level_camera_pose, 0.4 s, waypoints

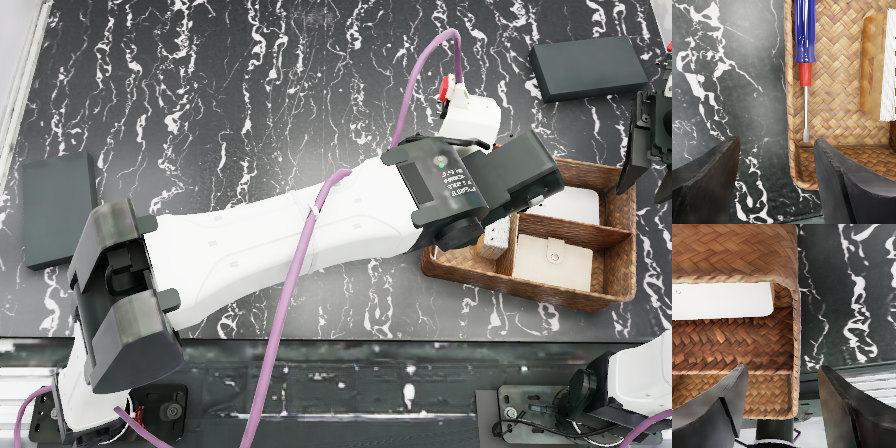R 390 583 280, -1 100 1, 97 2 -22, 46. L 115 578 242, 13 81 57, 97 0 -23, 47. Camera 700, -1 93 36, 100 1 0
R597646320499600501597502478046 L529644310513581557597500477047

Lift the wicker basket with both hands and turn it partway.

R599644319499600498598500479046 L529645309512582556598501478046
